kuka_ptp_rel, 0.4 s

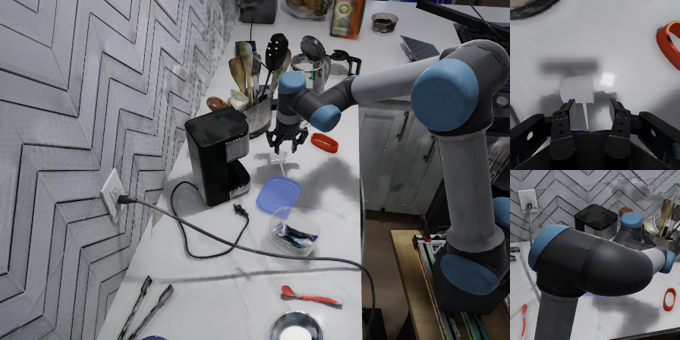R joints -218 -63 99 -133 -95 35, 572 -303 78, 4 -14 -99, -96 -28 1, 44. Camera 500 686 976, 12 -69 -71, -99 -17 -1

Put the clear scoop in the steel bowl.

PTP_REL {A1 0.56, A2 -0.29, A3 0.49, A4 -0.05, A5 -0.04, A6 -0.11}
GRIP(44.1)
